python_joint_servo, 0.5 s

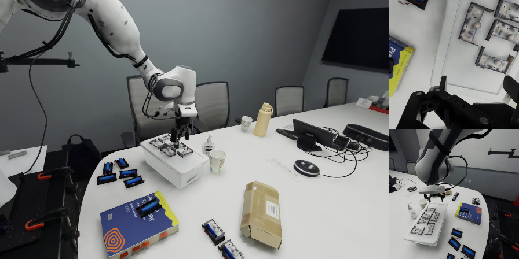R joints 19 38 -15 -104 13 142 52, 646 57 208, 0 1 -100, 84 55 1, 88. Camera 293 -611 664, 47 76 -45, 87 -49 8
arm.servo_j([0.324, 0.671, -0.257, -1.822, 0.227, 2.482, 0.914])
arm.gripper.move(0.088)

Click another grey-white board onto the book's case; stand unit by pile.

arm.servo_j([0.367, 0.831, -0.290, -1.586, 0.277, 2.378, 1.203])
